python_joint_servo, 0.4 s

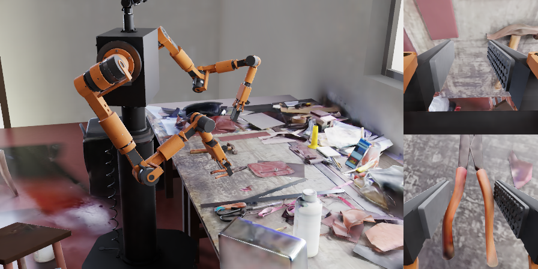R joints 120 -92 -124 -93 21 87 4, 398 16 74, 36 39 -84, 61 -78 -10, 47. L joints -121 -55 112 -86 -54 121 -39, 408 542 144, -33 -10 -94, 31 -95 -1, 37. Camera 474 -1776 895, -10 93 -34, 99 10 0
right.servo_j([2.086, -1.613, -2.162, -1.627, 0.362, 1.511, 0.062])
right.gripper.move(0.047)
left.servo_j([-2.120, -0.964, 1.960, -1.499, -0.948, 2.107, -0.679])
left.gripper.move(0.037)

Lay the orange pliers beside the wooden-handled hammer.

right.servo_j([2.055, -1.839, -2.293, -1.479, 0.151, 1.441, 0.221])
right.gripper.move(0.002)
left.gripper.move(0.039)
